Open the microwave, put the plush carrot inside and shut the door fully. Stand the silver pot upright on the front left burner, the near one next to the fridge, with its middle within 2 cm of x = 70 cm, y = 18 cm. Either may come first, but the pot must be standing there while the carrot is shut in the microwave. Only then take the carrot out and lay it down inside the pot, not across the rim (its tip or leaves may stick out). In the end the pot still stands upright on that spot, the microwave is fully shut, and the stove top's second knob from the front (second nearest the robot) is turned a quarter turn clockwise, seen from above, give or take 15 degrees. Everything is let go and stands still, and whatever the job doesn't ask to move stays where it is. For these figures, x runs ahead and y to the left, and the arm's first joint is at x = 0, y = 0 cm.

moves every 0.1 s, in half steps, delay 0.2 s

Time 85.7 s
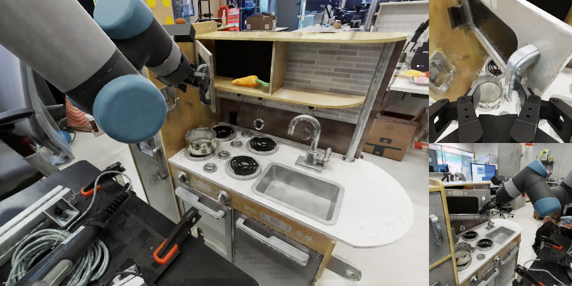C533 R484544392526565572594500466054

R468496503500510500500
R466498503500512500500
R462498503502512500500
R462496503500512498500
R462496505500512500500
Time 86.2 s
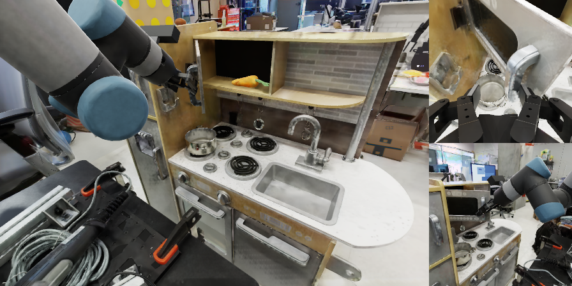C533 R478544392532565569590500457054

R462496505500512500500
R468498503502510500500
R468498503500510498500
R468498505500512500500
R464498509500512500500
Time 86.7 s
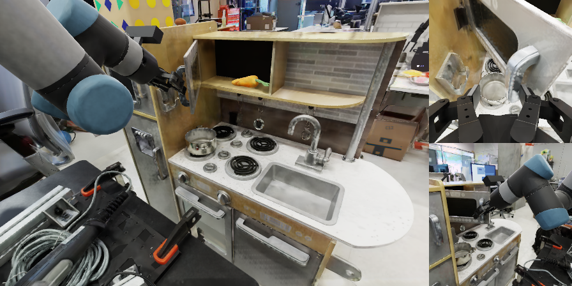C533 R471544393539564566586500449054

R466496509502512500500
R466496509500512500500
R466498509500512500500
R470498509500510500500
R470496511502510498500
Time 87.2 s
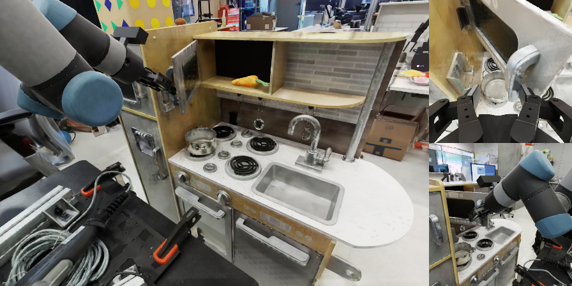C533 R464544395545565561580500441054

R470496511502512500500
R468498513500512500500
R468498513500512500500
R468498515500512500500
R468500515500512500500
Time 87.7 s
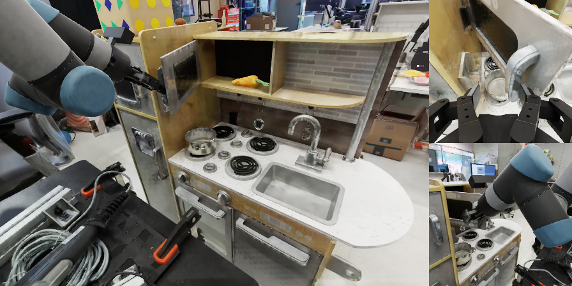C533 R458544397550564557575500434054

R472500513500510500500
R476492501
R478484489
R478478483
R479478481
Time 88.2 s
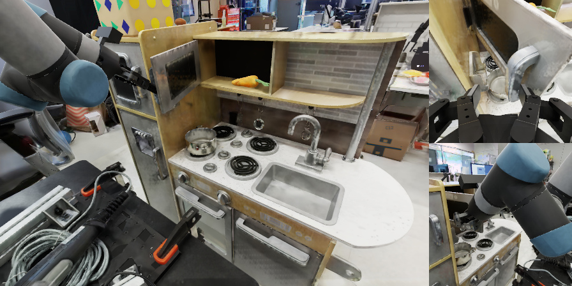C533 R452544399555564553569500428054

R480480483
R480480483
R478478483
R479476481
R477478479
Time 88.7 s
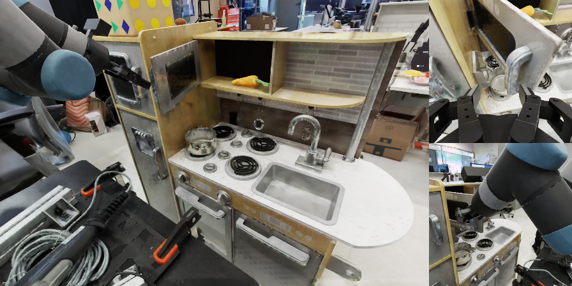C533 R448539395555564553569500428054

R480482483
R486488490
R494494496
R496498498
R496500498
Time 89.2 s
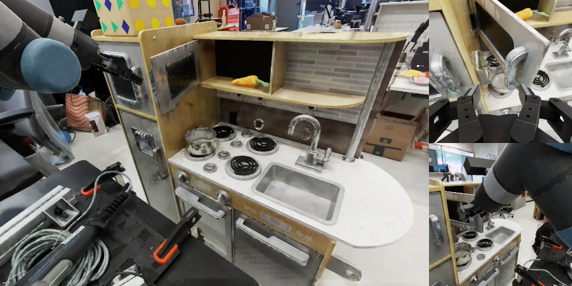C533 R445535393555564553569500428054

R496500498
R496498498
hold
hold
hold
hold
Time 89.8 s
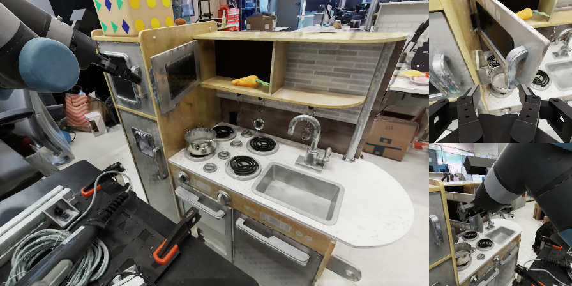C533 R444535392555564553569500428054

R520506485500508506500
R566516442501528520500
R613530387503552538500
R628540348505568550500
R606540347507568548500
R565530386505552534500
R530514445504526516500
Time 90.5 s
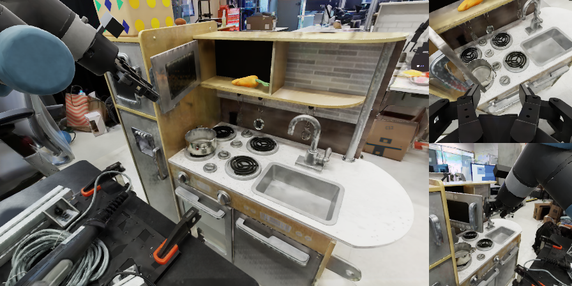C533 R462541372553577536541514410054

R508504486502506506500
hold
hold
hold
hold
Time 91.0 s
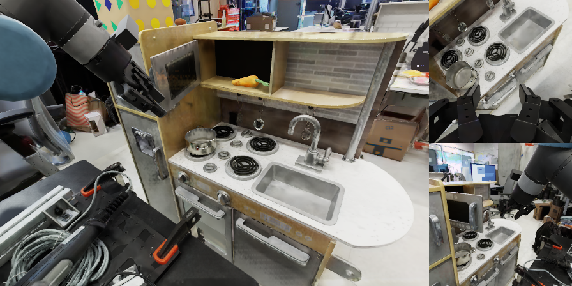C533 R468544361549582530524520405054

hold
R508498510502502500500
R531492541510508504500
R563486588522514511500
R594484631534520517500
R619488662541524521500
R637496676547528525500
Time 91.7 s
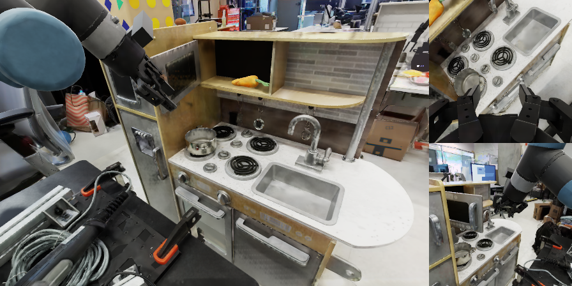C533 R473542368548581532519526405054

R649508682549530527500
R649522676549528529500
R643534662547526531500
R628540640541522529500
R607542613535518527500
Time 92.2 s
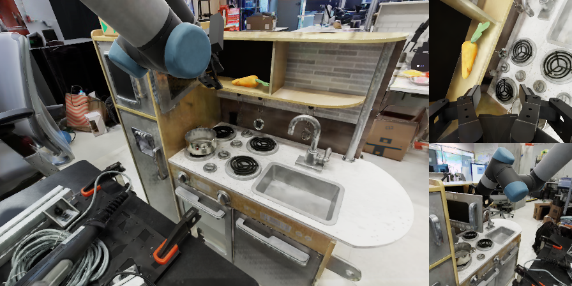C533 R507543411541574553488562423054

R580538582527514521500
R551528549518508515500
R523514521508504506500
R508504506
hold
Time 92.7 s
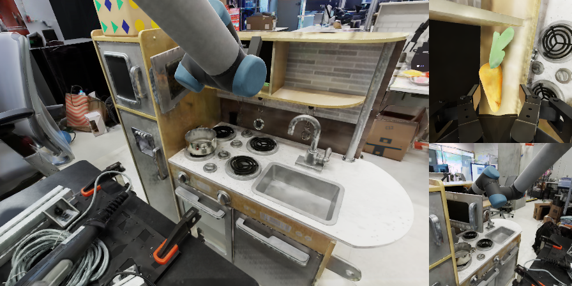C533 R526551431535567565468574441054

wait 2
R506502508500504500490
R510502516500508500490
R511502520500510500490
R509502520500510500500
R507502518500508500500
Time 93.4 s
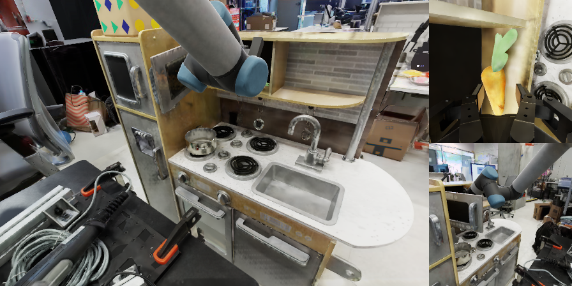C533 R528551433537567564466574442044

R506502516498506500500
R504502516498506500500
R502502514
R502504512
R502506510
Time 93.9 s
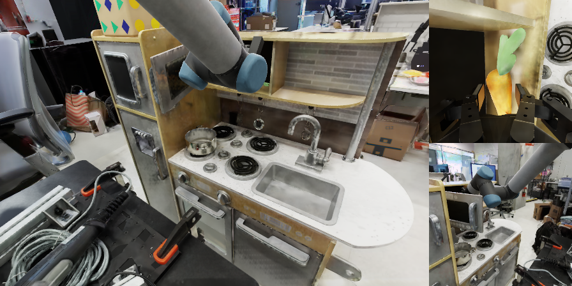C533 R530551436541567561463574444043

R500508510
R500508510
R500508510
R500506508
R498506508
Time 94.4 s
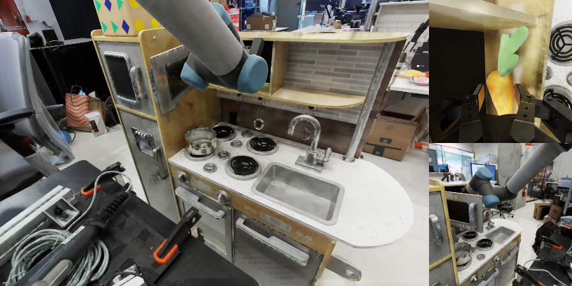C533 R531552438542567561462574444043

R498504508
R500504508
R500504508
R498506506
R498504506
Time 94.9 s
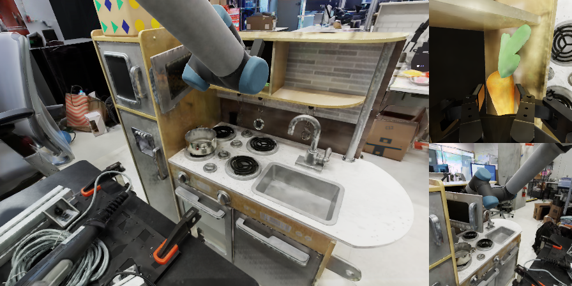C533 R532553439542567561462574444043

R498504506
R500506508
R498506508
R498506508
R498504506
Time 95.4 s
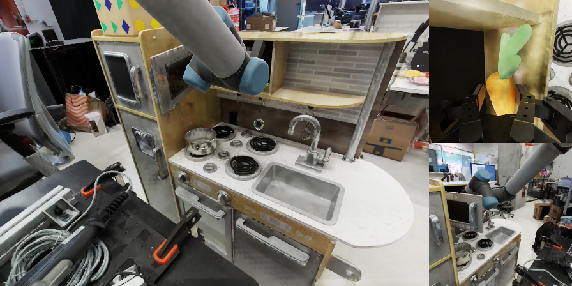C533 R532554439542567561462574444043

R498504506
R498502504
R498502504
R498502504
R498502504
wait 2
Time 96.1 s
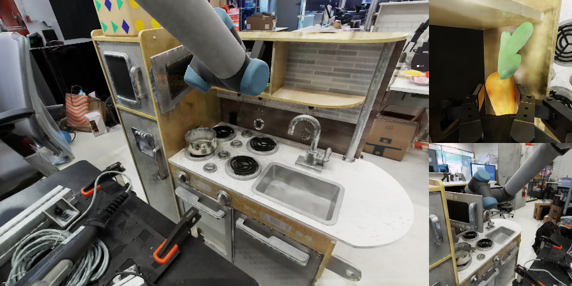C533 R532555440542567561462574444043

hold
hold
R500500500500500500460
R500500500500500500460
R500500500500500500460
R500500500500500500471
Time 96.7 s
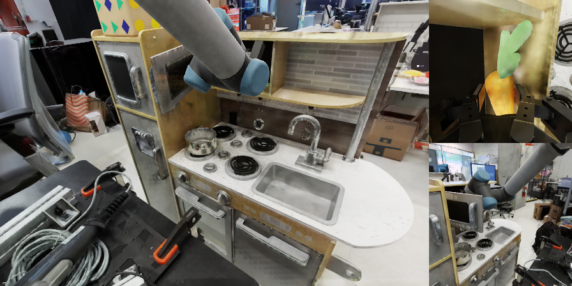C533 R532555440541567561462574444036

R500500500500500500471
R500500500500500500471
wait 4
R496492494
R492484490
R488482484
R489486482
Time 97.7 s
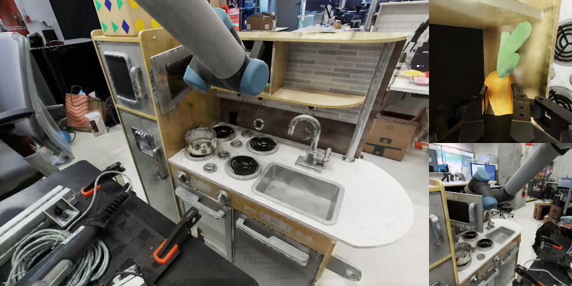C533 R532554440541567561462574444029

R487490480
R489490480
R493490482
R495490482
R494490484
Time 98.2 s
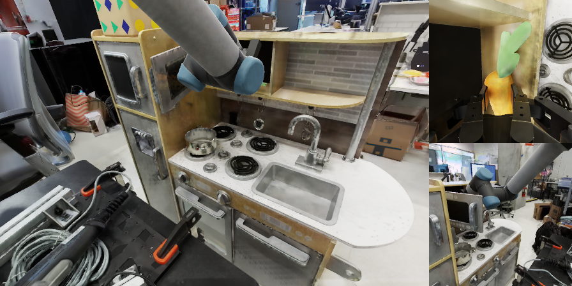C533 R528553436541568561462574444029

R494490484
R496490486
R498490488
R496482484
R493474480
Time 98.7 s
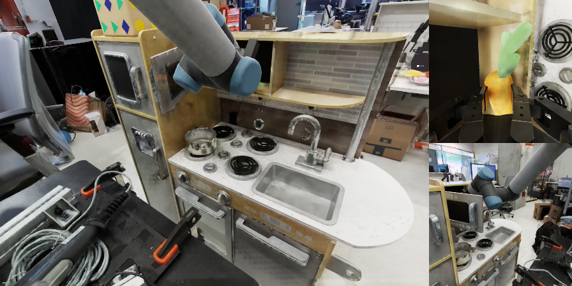C533 R527553434541568561462574444029

R491470478
R494478486
R500488492
R504494496
R504494496
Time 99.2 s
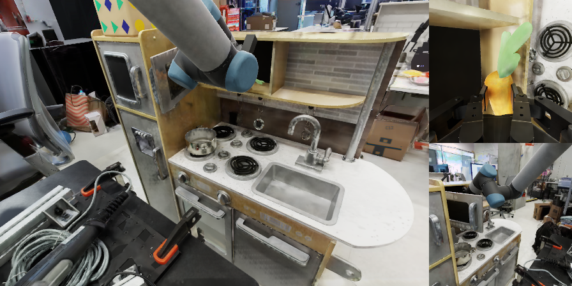C533 R524549431541568561462574444029

R502494496
R502494496
R502496496
R502498498
hold
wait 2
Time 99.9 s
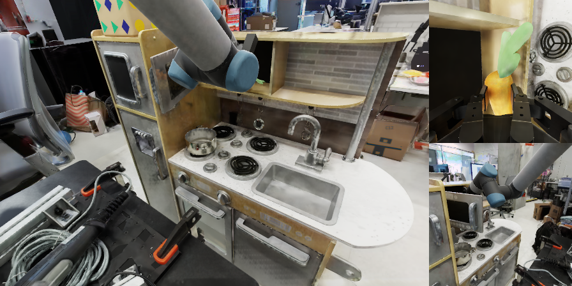C533 R525549431541567561463574444029

R498500500500498498490
R492502498496490494490
R486508494490480488490
R478512489487468482490
R474514487485462478490
R468514487483456475490
R466514487483454473490
R466514487483454473490
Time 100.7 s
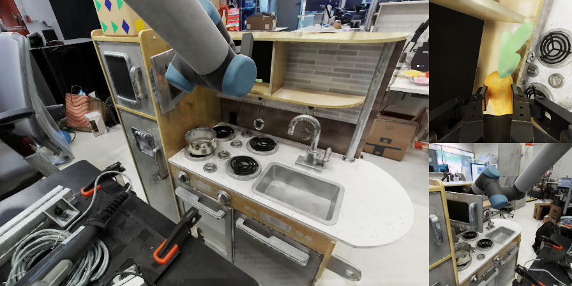C533 R521551429537568564485572432029

R468514487487456476490
R472512487489462478490
R478508489493470482490
R486504494494482488490
R494502498498492496490
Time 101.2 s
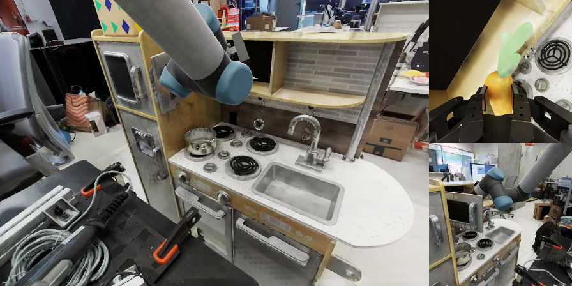C533 R514553426528569567520564426029

hold
hold
hold
hold
R498506500498498500490
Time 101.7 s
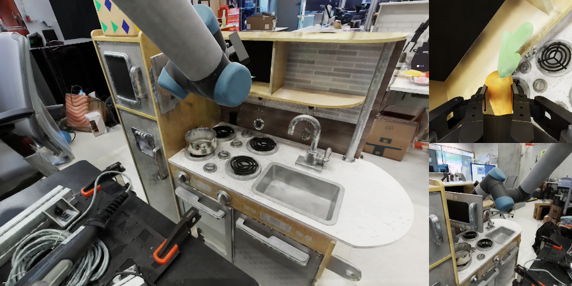C533 R512554426526569568529561426029

R492518504494492498490
R482534507488482496490
R470550515482470493490
R459562519478460491490
R451572521476454489490
R445580518476448489490
R439582518476444491490
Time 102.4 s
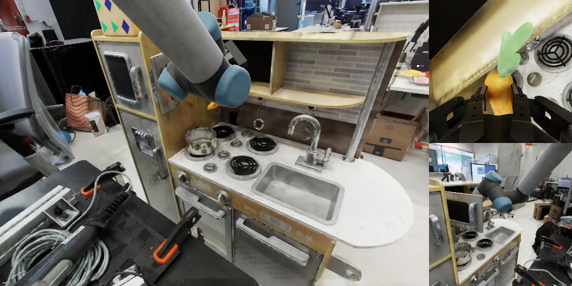C533 R507563427517576563546551427029

R438580516478442493490
R436576512482444493490
R440570508486446496490
R444562506488450496490
R452550507490458498490
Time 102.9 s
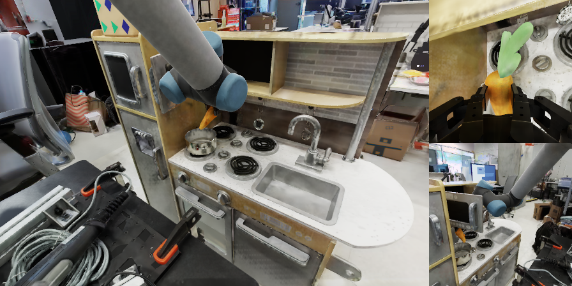C533 R495578430499584554575536445029

R460540505494468498490
R474526505498480500490
R486514504498490500490
R494506504
R496504504
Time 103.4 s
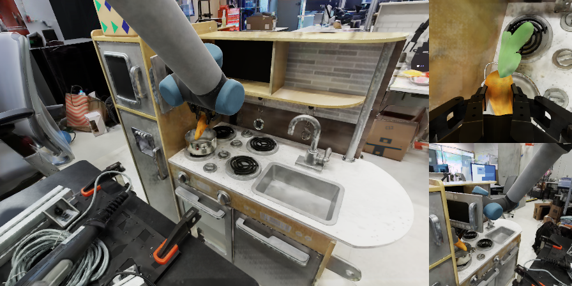C533 R486589430485588546589532468029

R496502504
R496504504
R496504502
hold
hold
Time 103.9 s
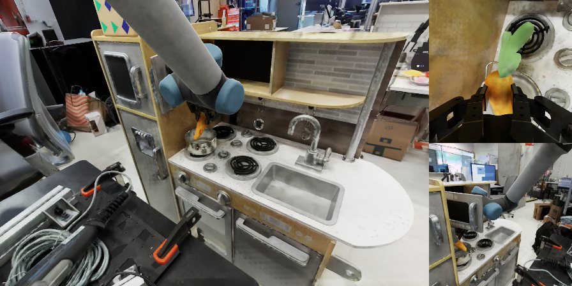C533 R485589431485588545589532468029

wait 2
R500510500
R500520500
R500526500
R502524500
R502522500
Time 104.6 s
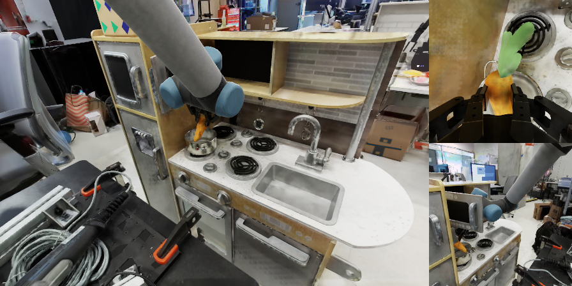C533 R485592431485588545589532468029

R502520500
R500516500
R502514500
R502514500
R502514500
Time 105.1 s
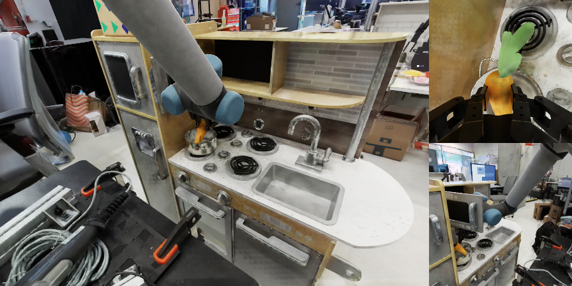C533 R485596431485588545589532468029

R502512500
R502508500
R502506500
R502506500
R502508500
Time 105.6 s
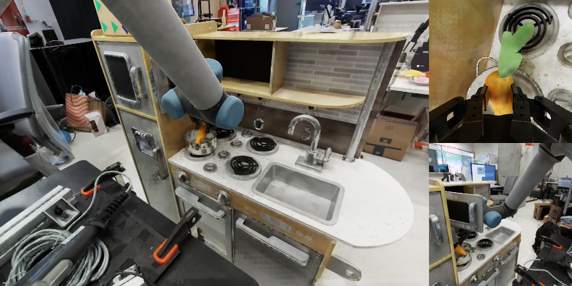C533 R485599431485588545589532468028

R502508500
R502506500
R502506500
R502506500
R502506500
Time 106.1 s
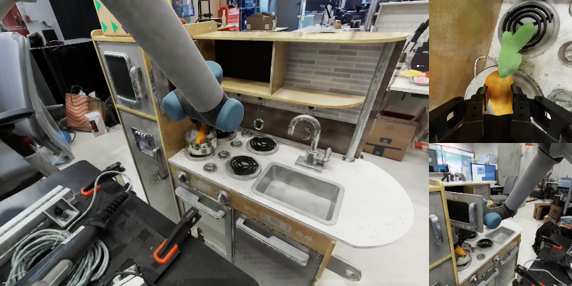C533 R485600431485588545589532468028

R502504500
R502504500
R502506500
R502506500
R502506500
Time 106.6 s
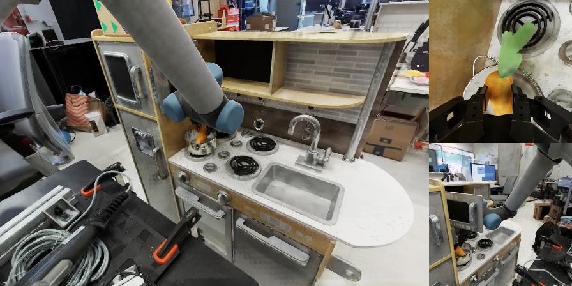C533 R485601431485588545589532468028

R502506500
R502504500
R502502500
hold
hold
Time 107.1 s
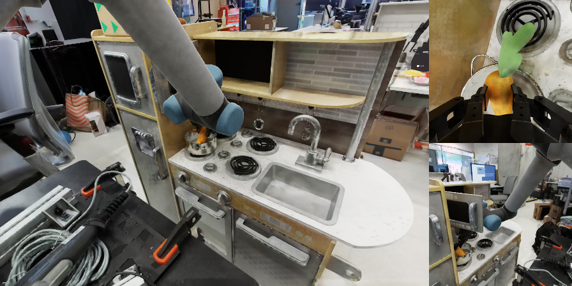C533 R485603431485588545589532468028

hold
R500500498502500500515
R500500498500500500515
R500500498500500500515
R500500500500500500509
R500500500
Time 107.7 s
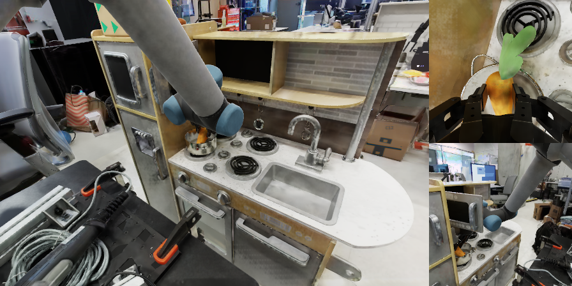C533 R485603431485588545590532469039

hold
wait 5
R500488500
R500476500
R500466500
R500464500
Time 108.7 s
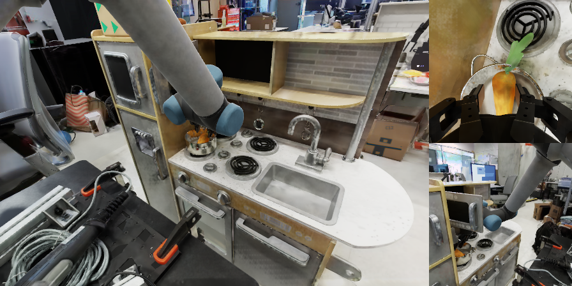C533 R485602431485588545590532469043

R502468500
R502466502
R502464502
R500460502
R500460502
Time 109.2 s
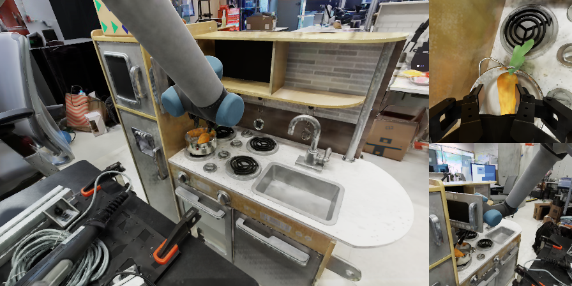C533 R485597431484588545589532469043

R500460502
R500466502
R500478502
R500488502
R500492502
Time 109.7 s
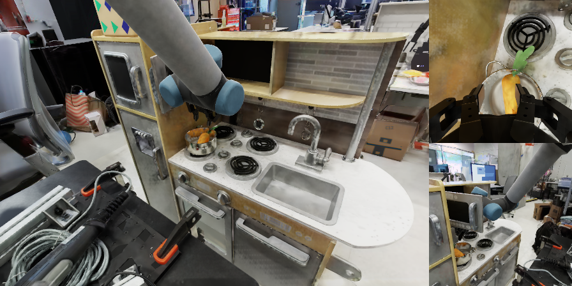C533 R485590431485588545589532469043

R500492502
R500494502
hold
hold
hold
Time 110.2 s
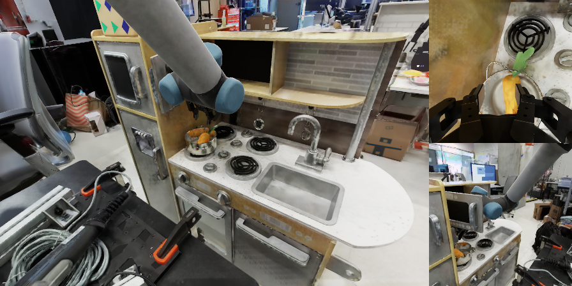C533 R485588431485588545590532469043

hold
R500498494500504500500
R503494474498512498500
R506490446498522496500
R506482418496534492500
R505476392498544490500
R500468370500552488500
R494462354502558486500
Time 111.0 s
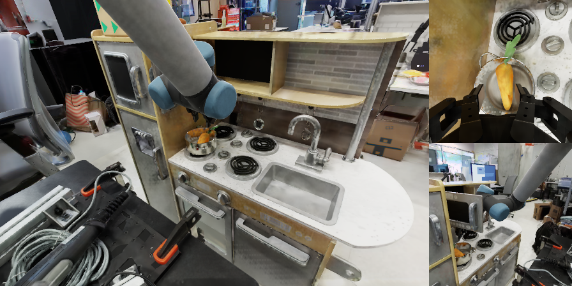C533 R485586420494589546584529455043

R487456344504562486500
R479450337506564486500
R469448335510562486500
R463446343512558488500
R460450357514552488500
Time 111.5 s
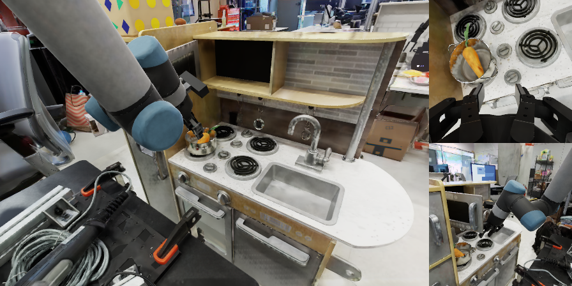C533 R482578390522587544561523424043

R464456379512544490500
R469466407510534492500
R482478441506522496500
R493490474504510498500
R502498492
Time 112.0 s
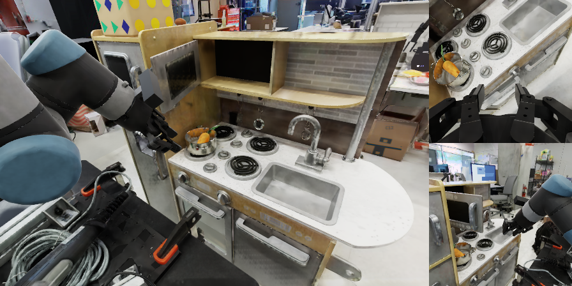C533 R472566358546580539529528409043

hold
R502502498
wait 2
R496494514496494494500
R476472553491480482500
R447442603485460468500
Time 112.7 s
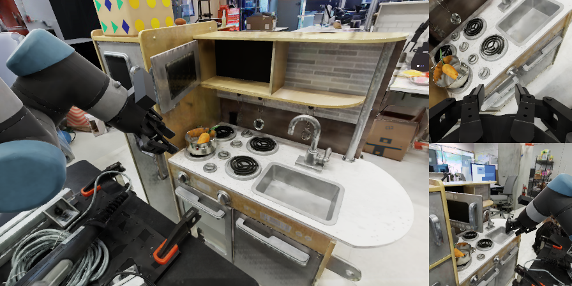C533 R472565356548579539527529408043

R412414641485446456500
R386398649487444452500
R378402631491452456500
R407428585495468470500
R453464539496484486500
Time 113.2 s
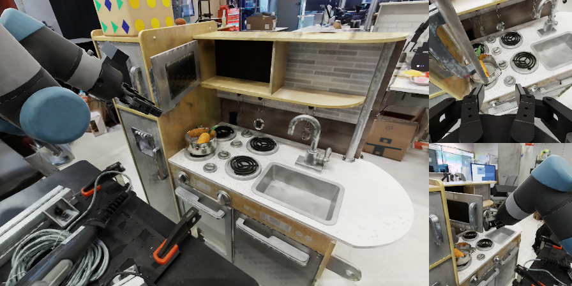C533 R455550381554569548561507421043

R488488510
R498496502
R500496504
R500496504
hold
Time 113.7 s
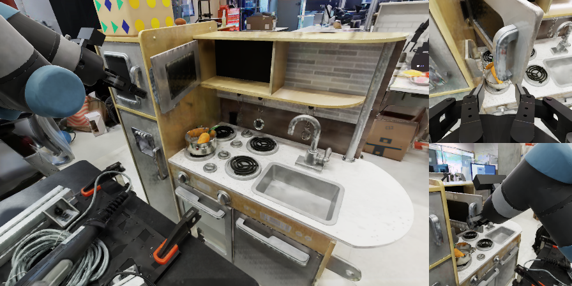C533 R447543389555565553569499428043

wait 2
R508502508
R516502516
R523504523
R525504523
R518506515
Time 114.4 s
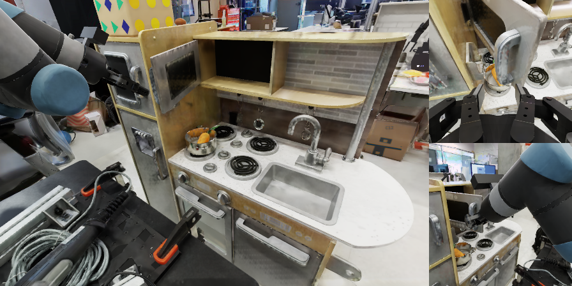C533 R448543391556564553569499428043

R518506513
R522504515
R520504513
R522504501500498502500
R526506491500494502500
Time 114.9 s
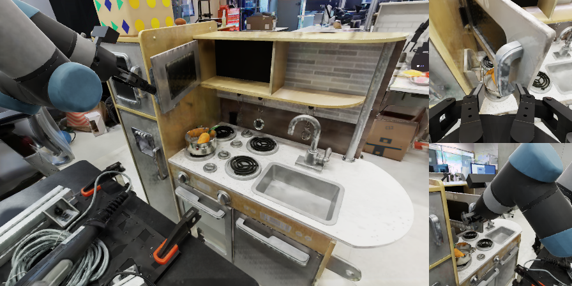C533 R452543394556564553569499428043

R534504487500492500500
R532504487500492500500
R532502487500494500500
R532502487500492502500
R526502489500494500500
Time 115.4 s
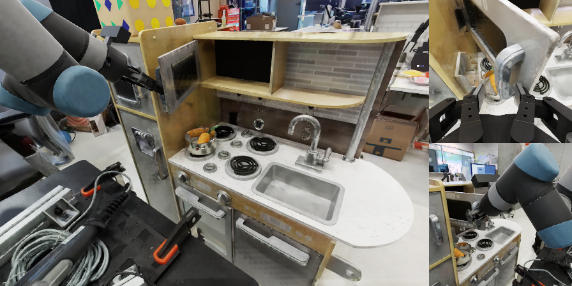C533 R459543394553564556573500432043

R526502489500494500500
R528502491500494500500
R534504489500492500500
R534504491500492500500
R532504491500492500500
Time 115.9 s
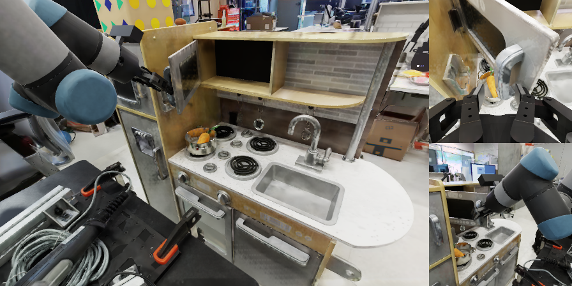C533 R465543392549564559577500436043

R532504491498494502500
R526504491498494502500
R528504493500494500500
R530502495500494500500
R534502495500494500500
